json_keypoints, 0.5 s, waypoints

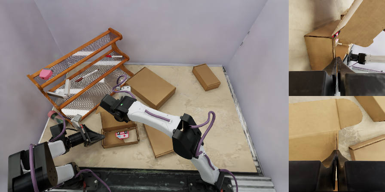R 311 72 106, 65 -10 -76, 7 -98 19, 1. L 201 218 59, 55 -78 -29, 5 -31 95, 0. Camera -89 -3 856, 56 1 -83, 3 -100 0
{"right": {"points": [233.7, 84.4, 196.8, 310.7, 82.6, 104.1, 312.1, 61.8, 108.1]}, "left": {"points": [135.5, 312.1, 93.4, 202.0, 214.9, 68.3, 201.0, 221.2, 49.3]}}

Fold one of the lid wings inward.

{"right": {"points": [183.6, 77.2, 178.8, 287.3, 79.1, 117.4, 287.2, 59.3, 120.0]}, "left": {"points": [135.6, 313.2, 89.9, 204.4, 219.1, 59.6, 203.0, 226.2, 41.0]}}
